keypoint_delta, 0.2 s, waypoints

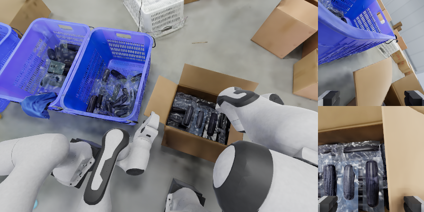R 371 746 209, -13 99 12, 92 16 -36, 78. L -56 750 192, 14 45 88, 51 -79 32, 77. Camera 1036, 0 94 33, 100 0 0

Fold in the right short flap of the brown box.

R477529508514508495515496493 L501503502500493503498502500
